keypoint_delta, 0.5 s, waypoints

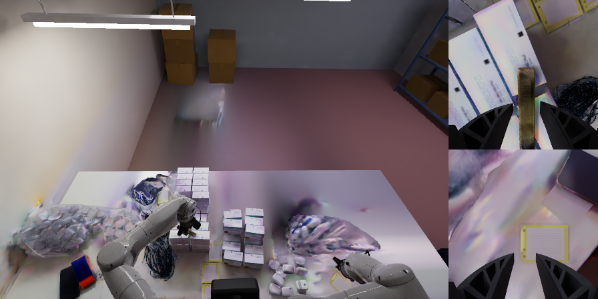R 632 1199 322, 20 96 18, 67 0 -74, 25. L -162 1117 499, 0 100 0, -43 0 -90, 41. Camera 1320, 2 71 71, 100 -3 0

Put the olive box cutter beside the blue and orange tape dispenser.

R500500500503500497497500503 L500511499519501537483501463
